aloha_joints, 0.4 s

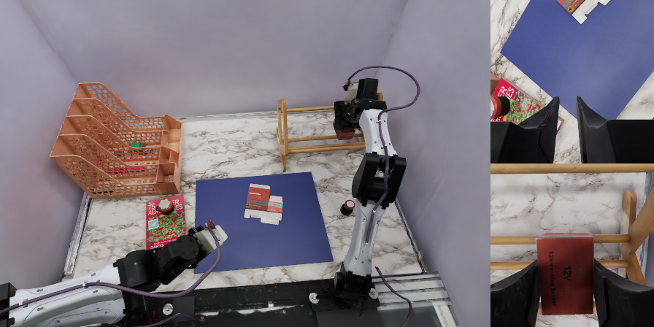R joints -14 134 127 -44 -9 -12, 568 -427 128, 65 0 -76, 2 -100 1, 55. L joints -72 48 31 -20 -26 5, 160 93 136, 65 -53 -55, -75 -58 -33, 21. Camera -127 -18 934, 56 -2 -83, -7 -100 -2
[-1.251, 0.843, 0.539, -0.342, -0.450, 0.083, 0.23, -0.247, 2.339, 2.223, -0.761, -0.155, -0.214, 0.62]

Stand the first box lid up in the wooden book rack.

[-1.251, 0.843, 0.539, -0.342, -0.450, 0.083, 0.23, -0.239, 2.329, 2.185, -0.676, -0.159, -0.199, 0.50]
